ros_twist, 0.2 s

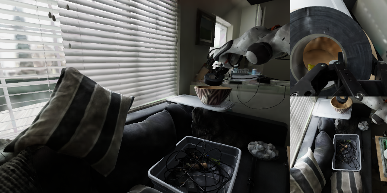R 593 -704 277, 45 -44 -77, -48 -85 21, 43. Camera 211 690 392, 66 -72 -21, -74 -67 -3

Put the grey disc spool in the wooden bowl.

twist: {linear: {x: 0.010, y: -0.011, z: -0.122}, angular: {x: -0.02, y: -0.04, z: -0.03}}
gripper: {position: 0.003}
